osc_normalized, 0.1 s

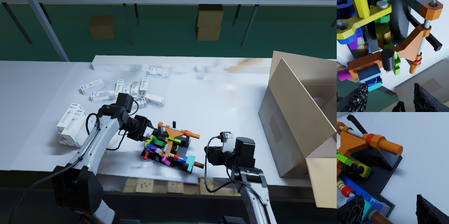R 296 -175 184, 68 40 -62, 23 -91 -33, 53. L 352 96 210, 20 -56 -81, 85 -31 42, 47. Camera -53 -8 872, 62 3 -78, 4 -100 -1

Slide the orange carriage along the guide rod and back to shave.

[0.000, 0.000, 0.000, 0.000, 0.000, 0.000, -0.13, 0.007, -0.003, -0.009, 0.000, 0.004, 0.009, -0.03]
